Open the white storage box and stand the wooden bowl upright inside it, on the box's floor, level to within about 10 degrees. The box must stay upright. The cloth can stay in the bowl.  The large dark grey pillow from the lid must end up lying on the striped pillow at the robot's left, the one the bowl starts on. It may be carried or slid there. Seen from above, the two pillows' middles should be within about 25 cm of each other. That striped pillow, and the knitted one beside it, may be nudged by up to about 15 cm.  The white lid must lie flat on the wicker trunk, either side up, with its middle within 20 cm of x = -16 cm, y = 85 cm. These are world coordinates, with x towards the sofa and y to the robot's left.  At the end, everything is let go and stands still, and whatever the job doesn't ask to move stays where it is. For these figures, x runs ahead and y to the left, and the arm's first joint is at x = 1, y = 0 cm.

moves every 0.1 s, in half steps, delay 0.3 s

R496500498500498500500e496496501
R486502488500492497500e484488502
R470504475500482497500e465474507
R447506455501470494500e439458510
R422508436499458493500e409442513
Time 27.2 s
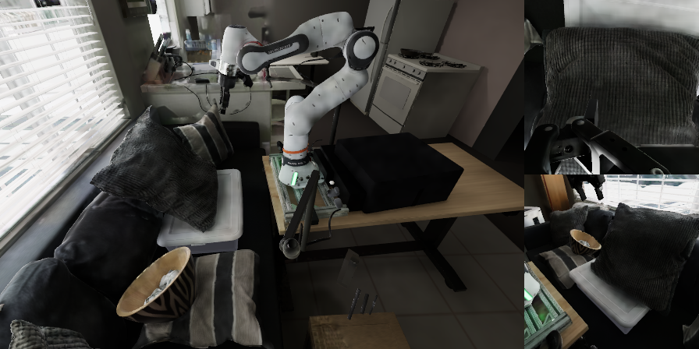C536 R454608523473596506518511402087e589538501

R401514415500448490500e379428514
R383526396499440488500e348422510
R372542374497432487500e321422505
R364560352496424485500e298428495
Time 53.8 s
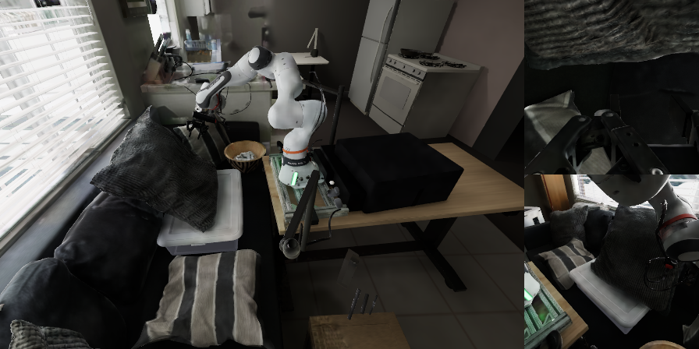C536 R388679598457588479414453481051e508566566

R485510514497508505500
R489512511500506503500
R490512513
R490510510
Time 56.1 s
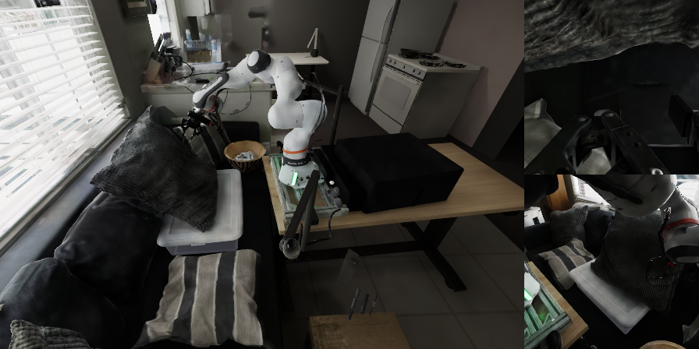C536 R381682598450584478416447489051e505572567

R444582503
R450578491
R456574479497500502500
R471558459
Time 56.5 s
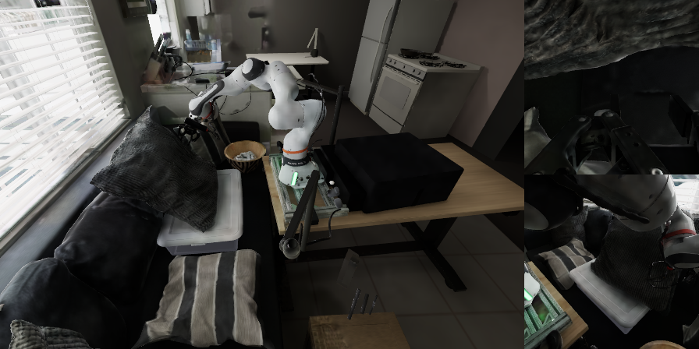C536 R375692596450584478416447489051e499580567

R483542445496498501500e480524490
R495526435496498501500e488502491
R505516428494496499500
R514508421494496499500
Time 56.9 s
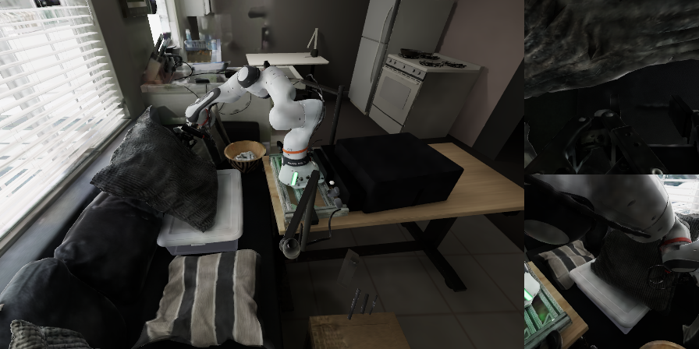C536 R369701590449583476416446490051e493588565

R523508406492494499500
R527504398490492497500
R528500392490492497500
R526496393490494497500
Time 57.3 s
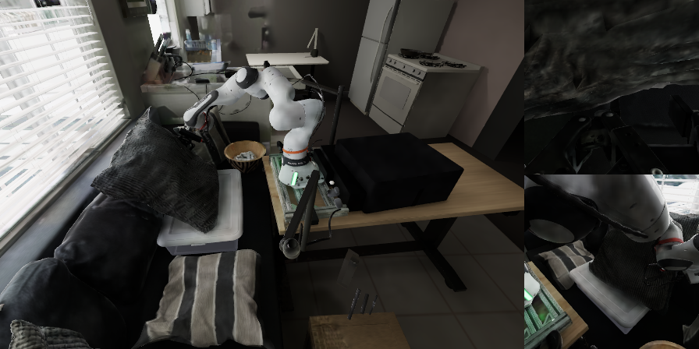C536 R367703583449582476417445490051e492588564

R526494393490496497500
R528494392490496497500
R526494391492496496500e498458484
R525492389493496498500e492458481
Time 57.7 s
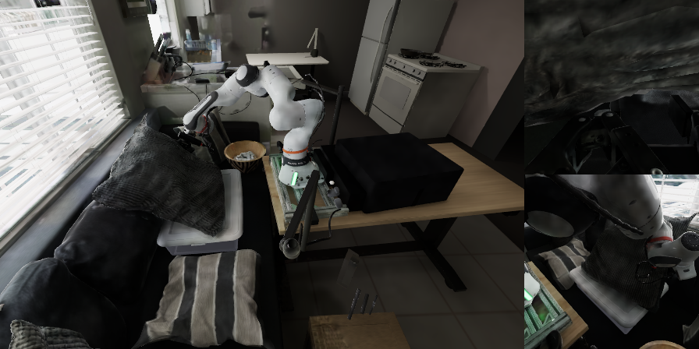C536 R369704571450582472417445489051e491585563

R523490390496496498500
R523490390499494498500
R526492393500494497500
R526492396500494497500
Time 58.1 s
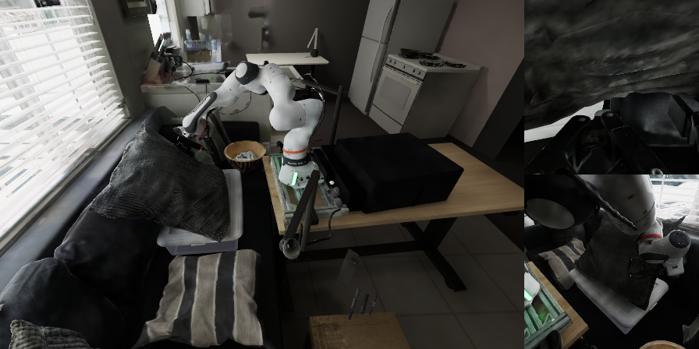C536 R371704560450581470416446492051e491582562

R526492396499496496500
R526490396
R526490396
R526490396499496496500
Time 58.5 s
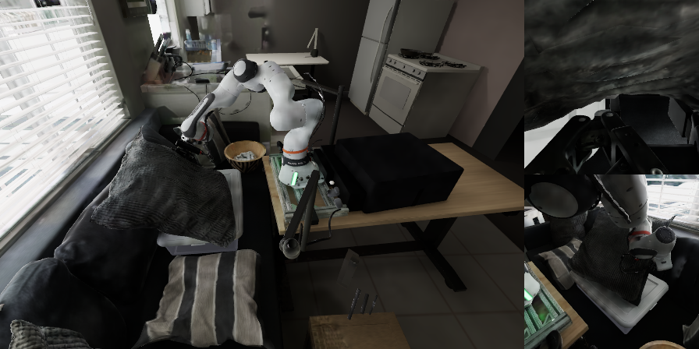C536 R373704546451581469416446491051e488578559

R526490396499496496500
R528492397499496493500
R531494397499498493500
R535498399500498490500
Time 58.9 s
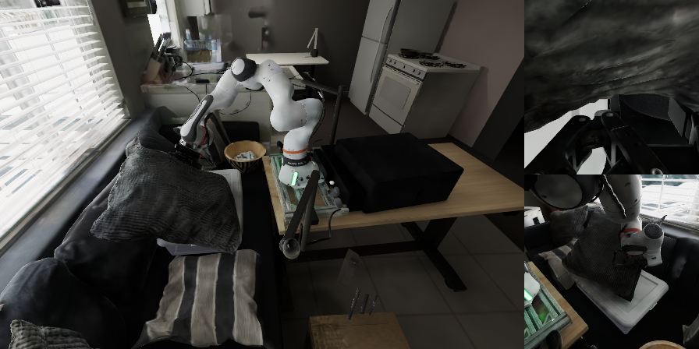C536 R375704534452582469416447490051e486575555

R539500401500496490500
R545502402500496487500
R547502405500494487500
R550502408502494486500
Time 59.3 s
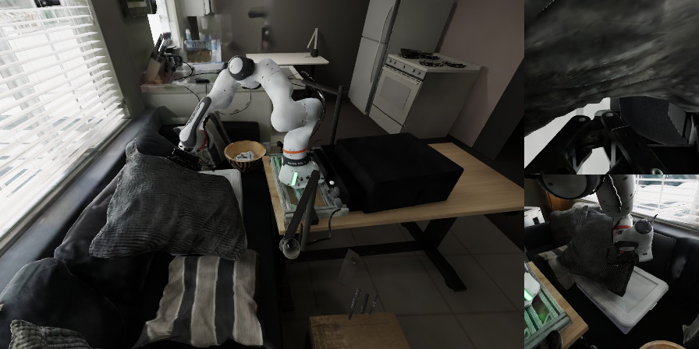C536 R377705522454583469414449490051e482572550

R551502409502494486500
R552502411502496486500
R554502410502496486500
R554502410502494486500
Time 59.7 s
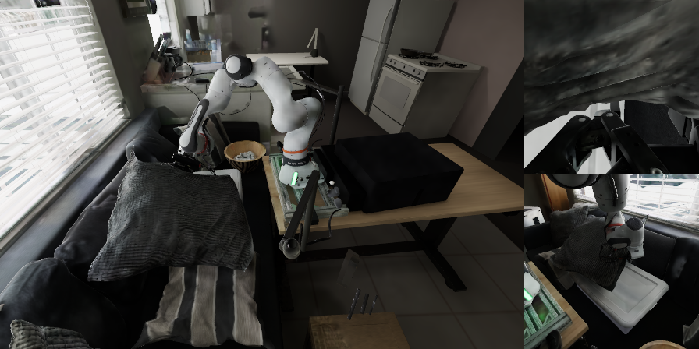C536 R382706512459586469412454488051e479569544

R553502408502494486500
R549500413502494486500
R545500422500494487500
R540498431501496489500
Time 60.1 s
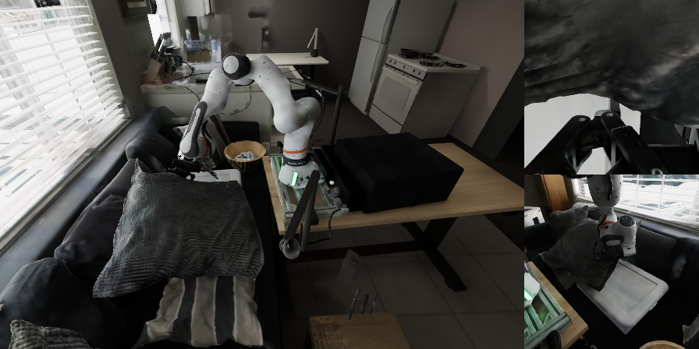C536 R388708500465589470409460487051e476566536

R533496449498496491500e495478461
R531496455498496491500
R528496455498494494500
R529498452498492494500
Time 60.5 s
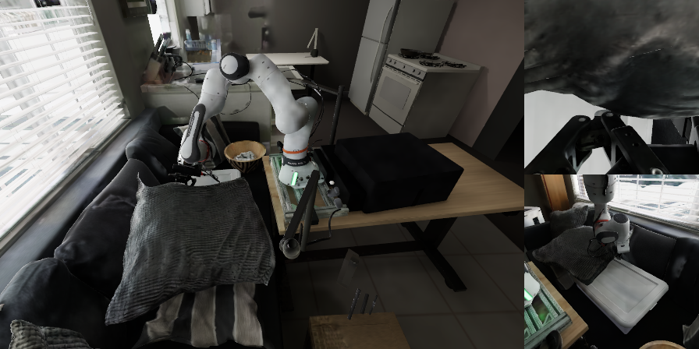C536 R392709493469591470408464485051e474564530

R529498452498492494500
R529498452498490494500
R529498452497492492500
R530498451497492492500
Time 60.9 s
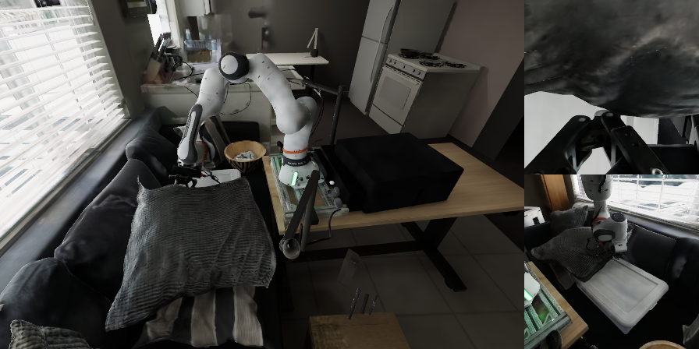C536 R394710490471591471407466487051e473562526

R527498453497492492500
R525498458497492492500
R524498463495494494500
R523498464495494494500
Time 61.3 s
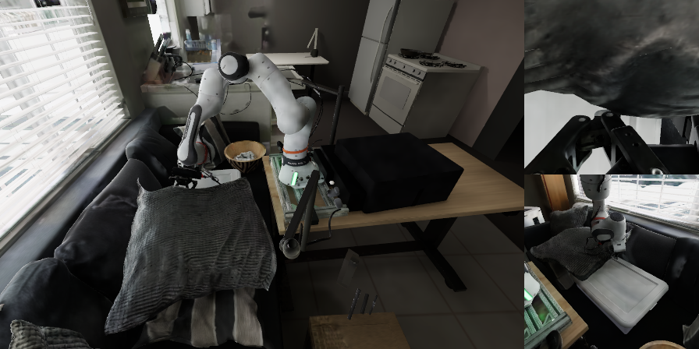C536 R395710488472592472407467485051e472562524

R524498466495494494500
R524498466495494494500
R523498467495494494500
R516496475496496495500
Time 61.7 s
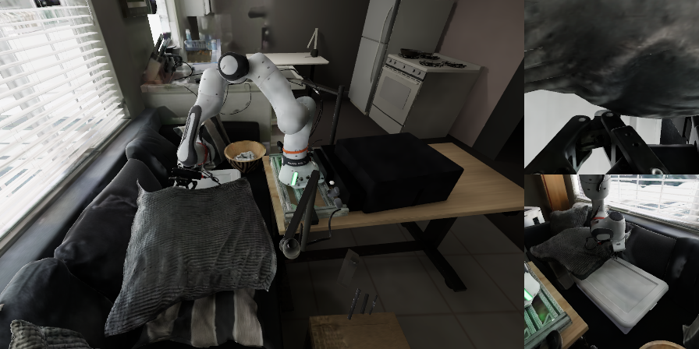C536 R395710487472592472407467485051e472561523

R508494484
R502496493
hold
R497498502
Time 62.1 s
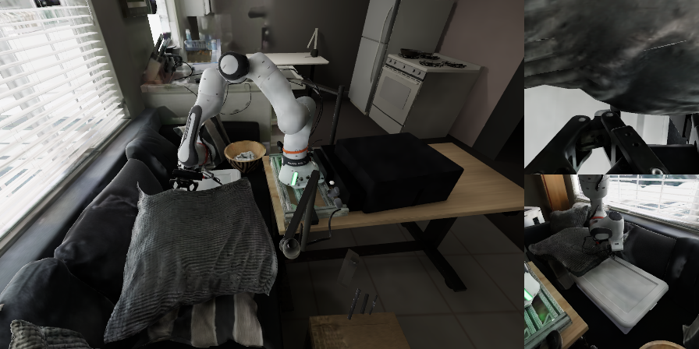C536 R398710484475592470406469483051e472561522

R497500502
R497500502
R497500502
R497500502
R497500502
R497500502
R497500502
R497500502
R490502487500494500500
R484502470500488497500
R479504453502482496500
R473506440503478495500
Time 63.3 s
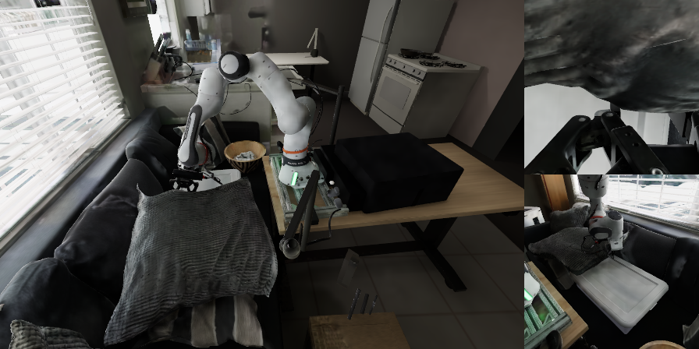C536 R398709483476592469406470483051e472560521

R475506448503482498500
R475506448503484498500
R477506452503484498500
R481510459503484498500
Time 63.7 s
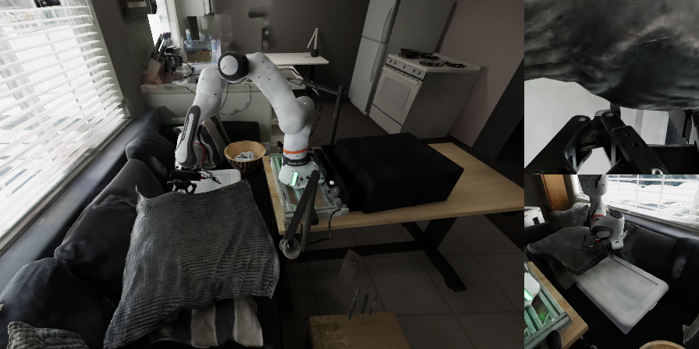C536 R397709478480593468407472477051e471560518

R483510468503488498500
R485510471503490498500
R485512471502490499500
R487510467502488499500
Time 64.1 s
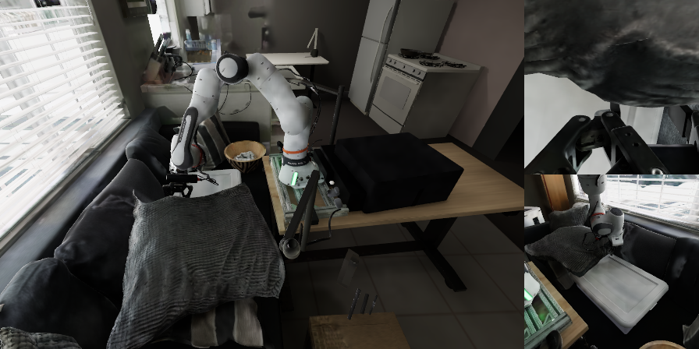C536 R394709472483593467408473471051e470560513

R486512463502488499500
R486512460502488499500
R485514458502488499500
R486514463502490499500
